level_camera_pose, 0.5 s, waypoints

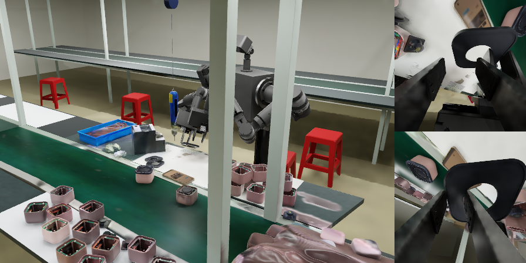R -67 684 1709, -27 77 -57, 94 34 1, 24. L 4 670 1714, -28 96 8, -96 -27 -9, 42. Camera 853, 0 34 94, 100 0 0
R483671677473577443594534501024 L501667679472596508404473491042

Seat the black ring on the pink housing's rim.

R483671677473577443594534501006 L499675678473596511404473493041
